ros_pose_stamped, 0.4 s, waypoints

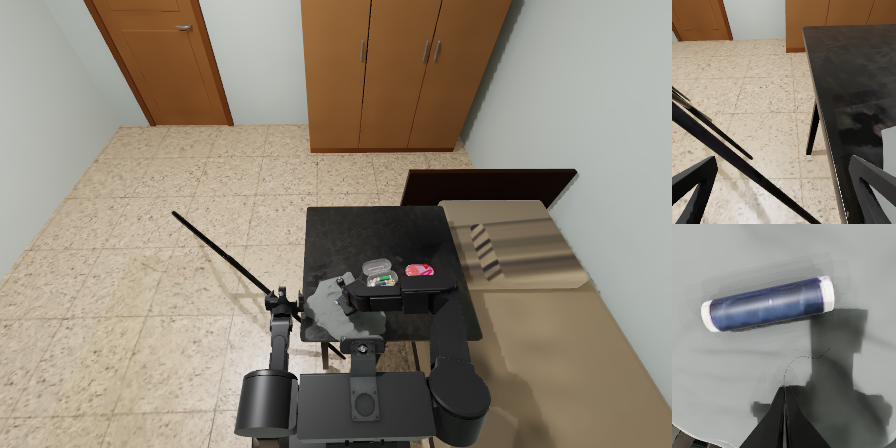R 383 -20 28, -1 0 -100, 50 -87 -1, 1. L 441 241 70, 93 2 -38, 2 -100 -2, 99. Camera -98 65 1167, 63 -2 -78, -2 -100 1
right_pose: {position: {x: 0.3825, y: -0.0201, z: 0.0283}, orientation: {x: -0.966, y: -0.258, z: 0.007, w: 0.001}}
right_gripper: {position: 0.0008}
left_pose: {position: {x: 0.4409, y: 0.2413, z: 0.0696}, orientation: {x: -0.830, y: 0.000, z: -0.558, w: 0.014}}
left_gripper: {position: 0.0992}

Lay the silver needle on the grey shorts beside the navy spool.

right_pose: {position: {x: 0.3832, y: -0.0197, z: 0.0285}, orientation: {x: -0.966, y: -0.258, z: 0.006, w: 0.001}}
right_gripper: {position: 0.0161}
left_gripper: {position: 0.0998}
